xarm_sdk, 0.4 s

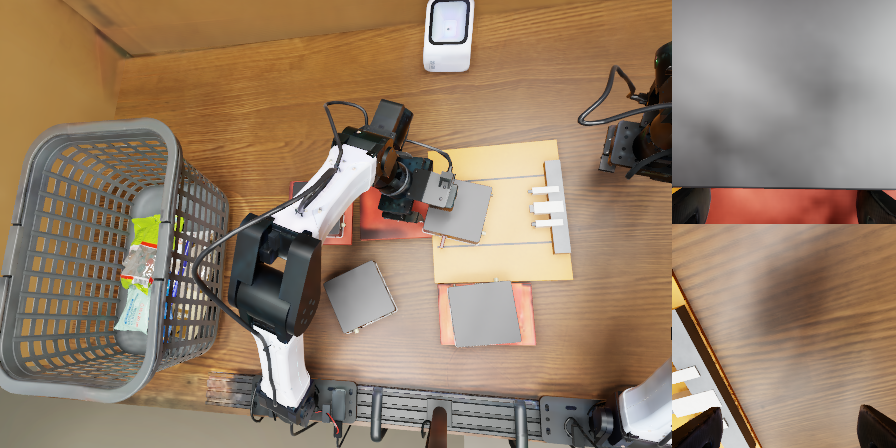R 388 -286 111, 0 0 -100, -26 -96 0, 64. L 369 35 27, -10 -40 -91, -97 25 -1, 68. Camera 145 -11 858, 21 24 -95, 4 -97 -24
right.set_servo_cartesian([387.8, -286.4, 111.3, -180.0, 0.1, -15.3])
right.set_gripper_position(533)
left.set_servo_cartesian([368.9, 34.9, 27.2, -179.6, -24.4, -104.6])
left.set_gripper_position(567)

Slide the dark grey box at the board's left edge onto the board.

right.set_servo_cartesian([387.8, -286.3, 111.3, -180.0, 0.1, -15.3])
right.set_gripper_position(525)
left.set_servo_cartesian([370.4, 32.2, 29.4, -179.1, -25.0, -104.9])
left.set_gripper_position(565)
